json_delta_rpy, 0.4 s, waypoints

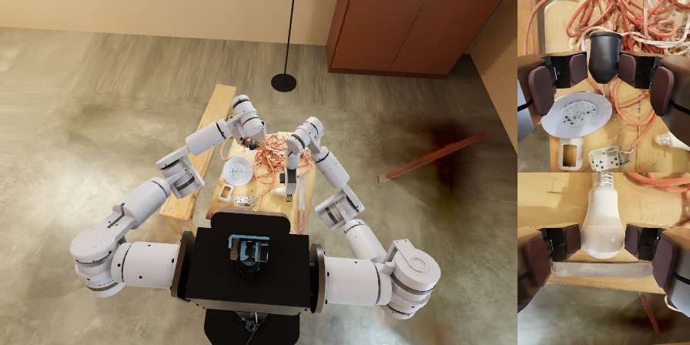R 476 -134 47, 10 -5 -99, 99 3 10, 59. L 673 56 130, 28 -6 -96, -17 -99 1, 35. Camera -142 -23 1273, 50 3 -86, 8 -100 1

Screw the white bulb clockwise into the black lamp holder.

{"right": {"position": {"x": -8.6, "y": 0.6, "z": -1.5}, "rotation": {"roll": 0.4, "pitch": 0.3, "yaw": -8.1}}, "left": {"position": {"x": 0.2, "y": 0.2, "z": 0.1}}}
